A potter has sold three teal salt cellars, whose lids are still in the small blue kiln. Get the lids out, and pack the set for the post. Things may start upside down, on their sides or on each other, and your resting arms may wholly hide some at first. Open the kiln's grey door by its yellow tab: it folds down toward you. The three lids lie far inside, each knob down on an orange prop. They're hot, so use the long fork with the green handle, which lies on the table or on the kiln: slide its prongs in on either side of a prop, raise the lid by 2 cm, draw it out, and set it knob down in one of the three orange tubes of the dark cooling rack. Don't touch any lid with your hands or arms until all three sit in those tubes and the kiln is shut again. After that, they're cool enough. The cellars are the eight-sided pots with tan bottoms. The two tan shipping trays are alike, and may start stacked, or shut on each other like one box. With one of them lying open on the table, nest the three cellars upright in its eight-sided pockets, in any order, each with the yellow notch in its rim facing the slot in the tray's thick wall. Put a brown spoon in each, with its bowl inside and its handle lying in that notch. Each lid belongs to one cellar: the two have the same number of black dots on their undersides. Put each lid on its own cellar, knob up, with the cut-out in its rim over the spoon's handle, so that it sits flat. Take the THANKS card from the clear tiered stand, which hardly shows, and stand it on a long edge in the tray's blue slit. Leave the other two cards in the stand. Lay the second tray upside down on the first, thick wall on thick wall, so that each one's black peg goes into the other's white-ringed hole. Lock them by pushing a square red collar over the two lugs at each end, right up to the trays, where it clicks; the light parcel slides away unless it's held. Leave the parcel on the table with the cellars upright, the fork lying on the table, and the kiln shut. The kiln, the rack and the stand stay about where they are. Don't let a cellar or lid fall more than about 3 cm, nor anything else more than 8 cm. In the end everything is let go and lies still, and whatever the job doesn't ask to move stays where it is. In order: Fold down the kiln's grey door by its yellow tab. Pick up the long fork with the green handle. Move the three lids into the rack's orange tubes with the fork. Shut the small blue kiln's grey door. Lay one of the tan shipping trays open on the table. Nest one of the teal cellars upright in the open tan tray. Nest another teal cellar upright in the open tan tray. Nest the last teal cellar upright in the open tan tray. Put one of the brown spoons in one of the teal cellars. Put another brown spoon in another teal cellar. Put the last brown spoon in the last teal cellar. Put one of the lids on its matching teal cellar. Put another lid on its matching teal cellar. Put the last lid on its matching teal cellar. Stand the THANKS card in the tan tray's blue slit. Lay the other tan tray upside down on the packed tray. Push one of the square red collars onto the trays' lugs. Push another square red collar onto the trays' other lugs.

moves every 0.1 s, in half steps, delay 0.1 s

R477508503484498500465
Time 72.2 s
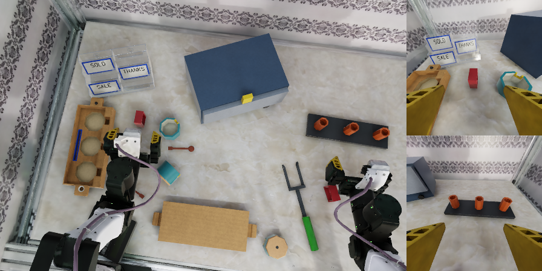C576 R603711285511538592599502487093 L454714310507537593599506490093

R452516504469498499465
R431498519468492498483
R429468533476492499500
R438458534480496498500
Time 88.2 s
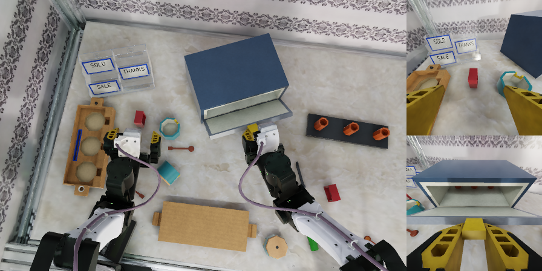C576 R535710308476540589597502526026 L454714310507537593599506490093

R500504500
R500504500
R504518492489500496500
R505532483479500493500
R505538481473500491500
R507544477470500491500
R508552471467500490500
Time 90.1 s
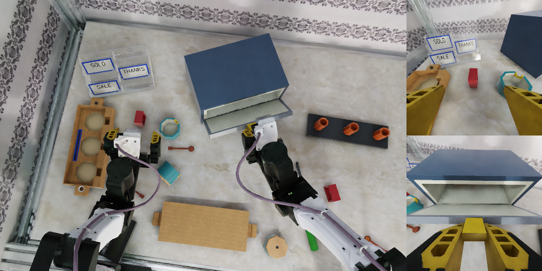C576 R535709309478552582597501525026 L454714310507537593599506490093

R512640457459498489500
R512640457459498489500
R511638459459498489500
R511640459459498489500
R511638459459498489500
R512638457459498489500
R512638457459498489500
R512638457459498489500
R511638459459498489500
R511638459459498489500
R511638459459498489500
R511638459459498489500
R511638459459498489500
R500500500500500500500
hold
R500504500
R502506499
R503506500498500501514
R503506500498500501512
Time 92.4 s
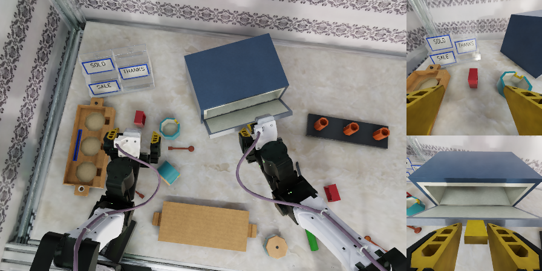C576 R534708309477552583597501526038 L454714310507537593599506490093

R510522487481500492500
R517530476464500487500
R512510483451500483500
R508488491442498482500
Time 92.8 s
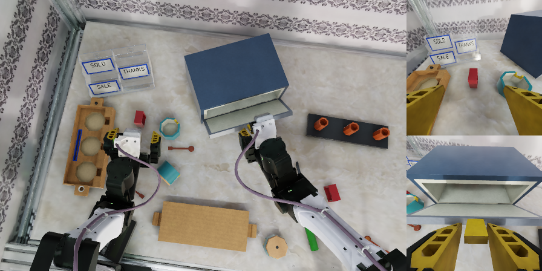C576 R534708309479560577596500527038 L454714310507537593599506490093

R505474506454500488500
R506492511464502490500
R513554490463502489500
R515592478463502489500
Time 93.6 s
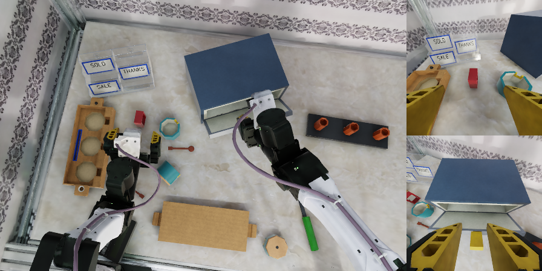C576 R532695313479569570596501527038 L454714310507537593599506490093

R511556491483502495500
R509536493489502496500
R503514495
R500506497
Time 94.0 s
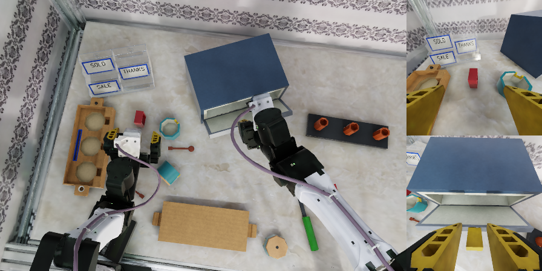C576 R534701312482574565597501526038 L454714310507537593599506490093

R499504498
hold
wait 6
R499502498500500500469
R499502498500500500469
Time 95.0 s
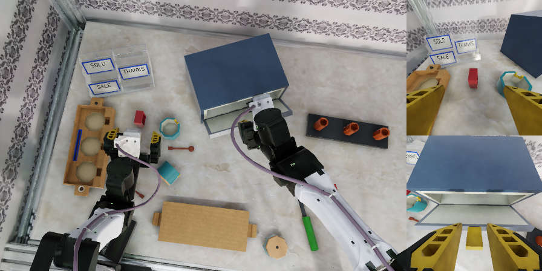C576 R534702312482574565597501526022 L454714310507537593599506490093

R500500500500500500485
hold
hold
hold
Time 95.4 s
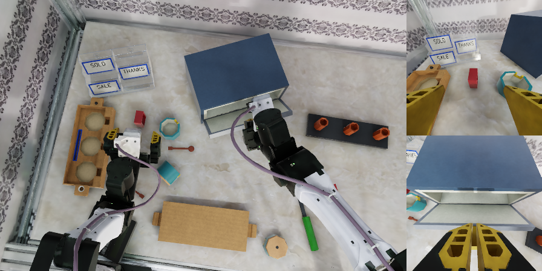C576 R534702312482574564597501526004 L454714310507537593599506490093

R498502497504500502500
R496510495507500502500
R500516487507500502500
R500510484508502504500
R499502486511502504500
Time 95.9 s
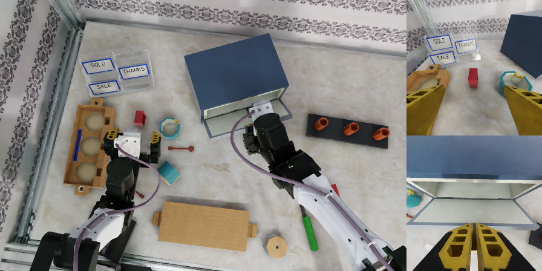C576 R536710309483577562597500526004 L454714310507537593599506490093

R496494485515500506500
R494486487515500506500
R494482489518500506500
R491476495519500508500
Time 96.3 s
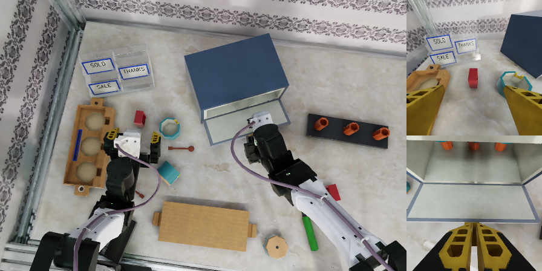C576 R537719304484578560597500526004 L454714310507537593599506490093

R492476499519500508500
R491466505518502506500
R489468506515502506500
R491478502514500504500
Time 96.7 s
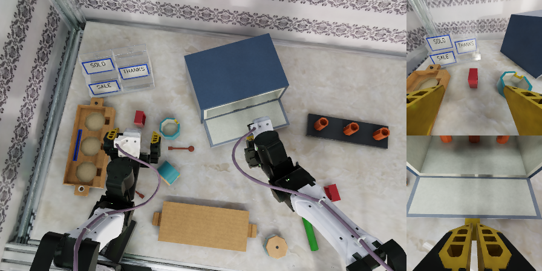C576 R537721303483576562597501526004 L454714310507537593599506490093

R494484499512500503500
R495486497508500501500
R497492492
R499498488
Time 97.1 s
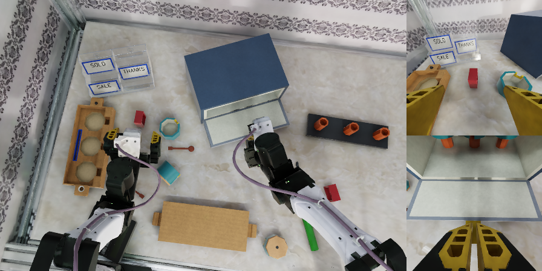C576 R537721304481574565597502526004 L454714310507537593599506490093

R500504487500500497500
R500508484
R500508484
R502508483
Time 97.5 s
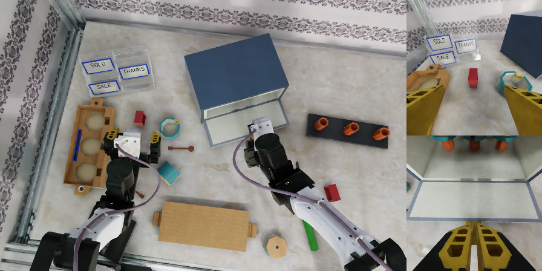C576 R536721305481572566597502526004 L454714310507537593599506490093

R502508483
R502508483496500495500
R502508483496500495500
R502508483496500495500
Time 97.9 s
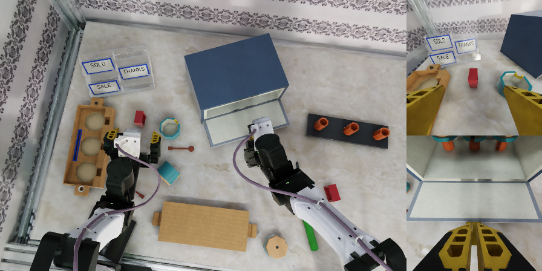C576 R536721305481572567597501526004 L454714310507537593599506490093

R502508483495500497500
R502508483495500497500
R502508483493498498500
R502508486493498498500
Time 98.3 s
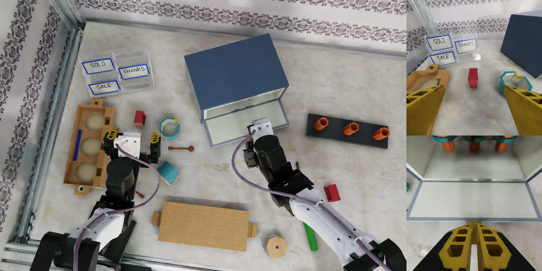C576 R536721304482572567597501525004 L454714310507537593599506490093

R503508490493500498500
R502504493
R502504493
R501504494
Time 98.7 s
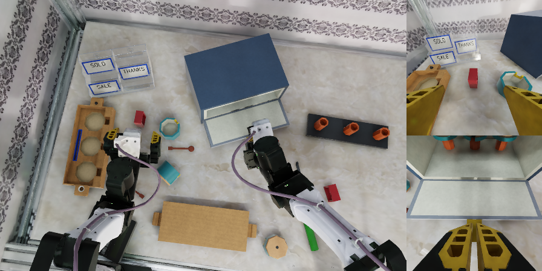C576 R536721303482572567597501525004 L454714310507537593599506490093

R500504497
R500504497
R500504500
R500504500
R500504500
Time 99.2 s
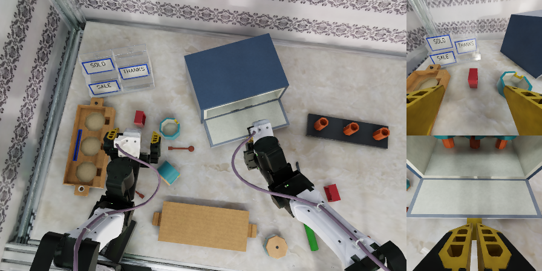C576 R536721303482573566597501525004 L454714310507537593599506490093

hold
hold
R500504500
hold
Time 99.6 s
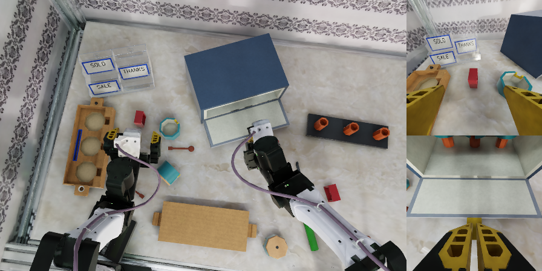C576 R536721303482573566597500525004 L454714310507537593599506490093

hold
R506484488497500500500
R510464474496500498500
R529462449493502498540
R539460436496502501540
R540458441501504504524
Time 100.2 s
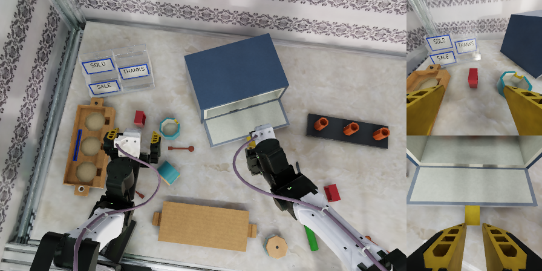C576 R541724293487582556597498525044 L454714310507537593599506490093

R533442458512504509505
R529432469517506512500
R534434468520506512500
R525438483520506512500
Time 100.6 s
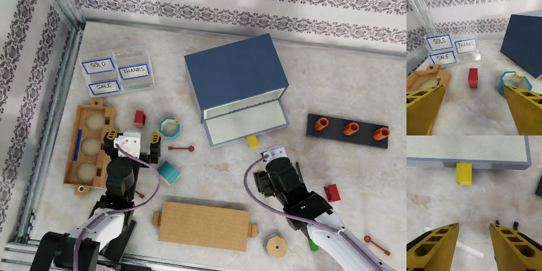C576 R549723278489586550597498525048 L454714310507537593599506490093

R525444483519504511500
R528446480517506512500
R535450467516506510500
R529450482519506511500
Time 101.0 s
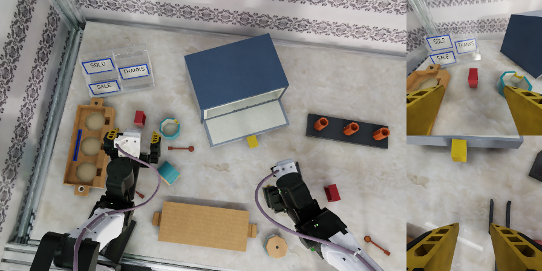C576 R554722268490588547597498524048 L454714310507537593599506490093

R528452483517506509500
R531456478515506509500
R538460467513508507500
R529460479515506509500
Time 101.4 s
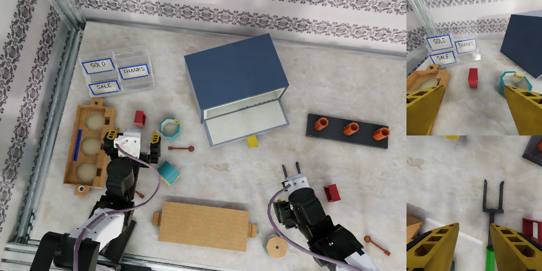C576 R561721258492590544597498523048 L454714310507537593599506490093

R530462476515506509500
R532464472515506509500
R537464466515506509500
R529464475516504508500
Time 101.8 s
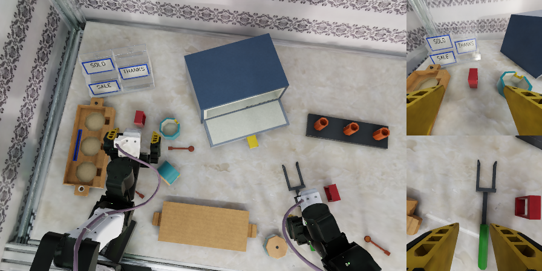C576 R567720247493591541598498521048 L454714310507537593599506490093

R524470486519504508500
R519474492519502508500
R519476498522502508500
R513472507525502509500
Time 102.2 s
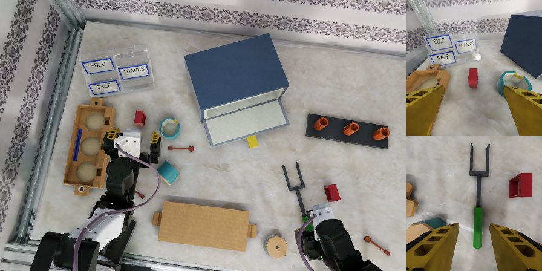C576 R572720240493591540598499519048 L454714310507537593599506490093

R508472517525500509500
R501478527523500507500
R497484535523500507500
R494488541525498506500
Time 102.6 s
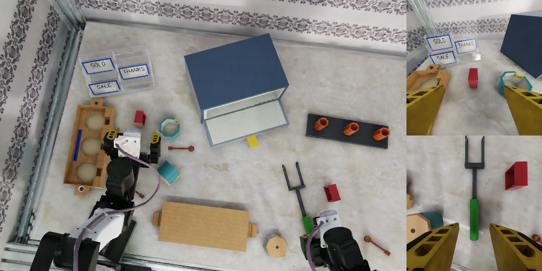C576 R574721236493592540598500517048 L454714310507537593599506490093

R492486547526498507500
R489482554529500508500
R489474560532500508500
R486470560533500510500
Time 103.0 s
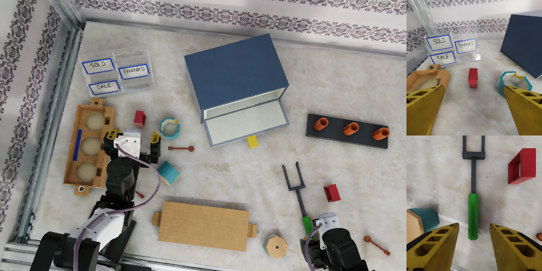C576 R575724235494592538598499517048 L454714310507537593599506490093

R486466560533500510500
R486466557533500510500
R486464557530498509500
R486466557530498509500
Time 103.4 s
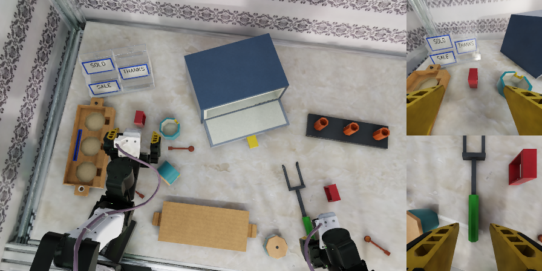C576 R575724236493592539599500517048 L454714310507537593599506490093

R488468553527498509500
R486470547526498507500
R487474538521498507500
R490478529517500505500
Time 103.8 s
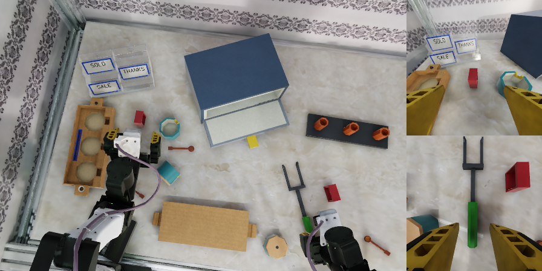C576 R574722240492589545598500518048 L454714310507537593599506490093

R492484522514500504500
R494488515510500503500
R496492508
hold
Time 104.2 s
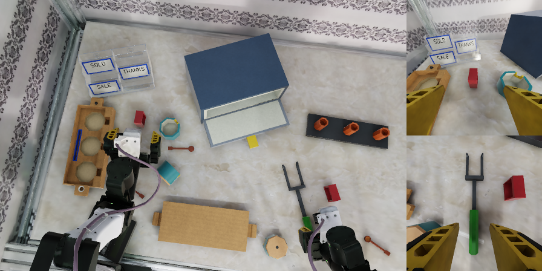C576 R573720242490586550598501518048 L454714310507537593599506490093

hold
hold
R500498497
R500496497
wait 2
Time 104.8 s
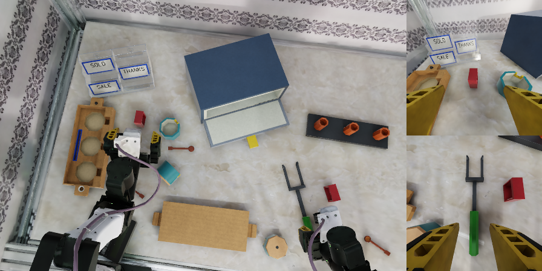C576 R573720243490585551598501518048 L454714310507537593599506490093

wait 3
R497510512504500502500
R491520527510500503500
R490534529510500503500
R493542523507500502500
R495542519
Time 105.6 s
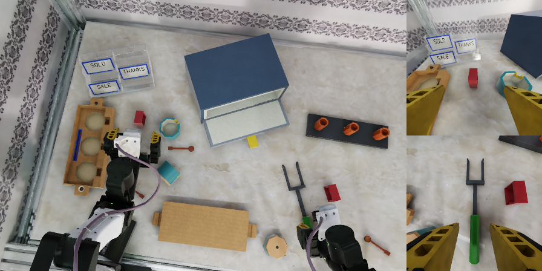C576 R572724245489585552598501518048 L454714310507537593599506490093

R495524517507500502500
R497516515507500502500
R499516508503500500500
R501524502
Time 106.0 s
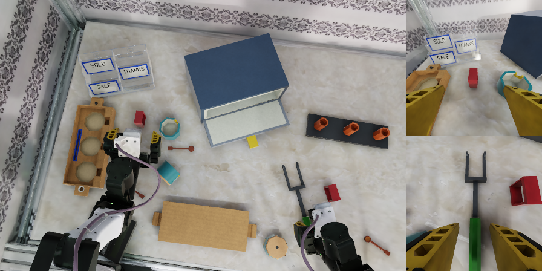C576 R572726246489584553598502518048 L454714310507537593599506490093

R505528496496500498500
R505528496
R505526496496500498500
R503522498
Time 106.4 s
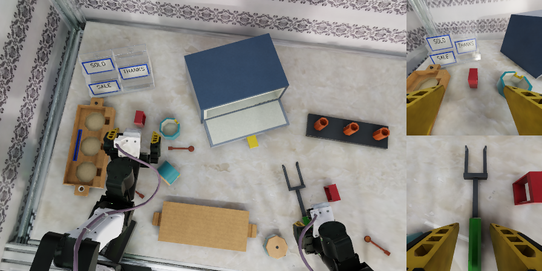C576 R572729245490585551598501518048 L454714310507537593599506490093

R503516498
R502514499
R503512498
R503514498
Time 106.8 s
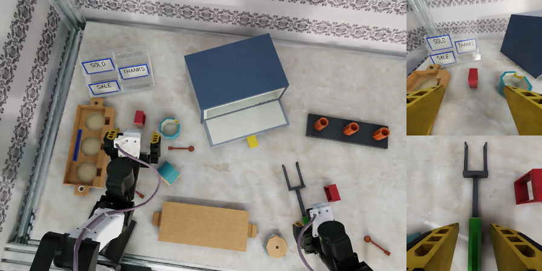C576 R572730245490585551598501518048 L454714310507537593599506490093

R503514498
R503510498
R501504502
hold
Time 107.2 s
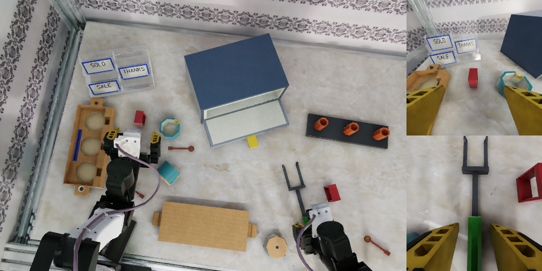C576 R572731245490586550598501518048 L454714310507537593599506490093

R501500502500500500460
R500502500500500500460
R502502499500500500473
R502502499500500500482
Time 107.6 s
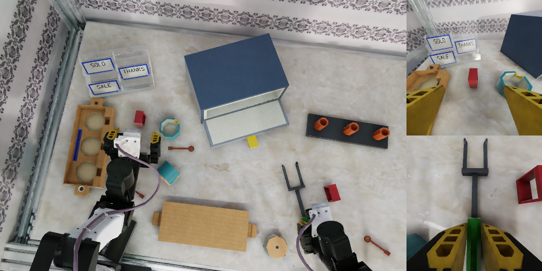C576 R572731245490585551598501518020 L454714310507537593599506490093

R502502499498500501481
R500502497498500501481
R498486501497498500490
R498470504
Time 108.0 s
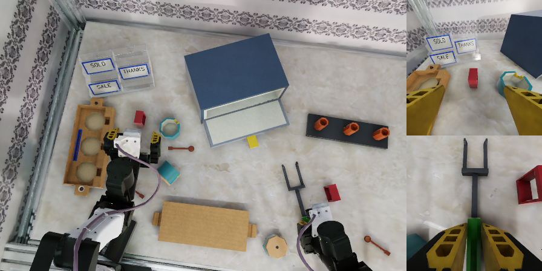C576 R572731245490585551598501518020 L454714310507537593599506490093

R492464529500494500490
R488462556504492502490
R483468575507492502490
R479470583508490504490
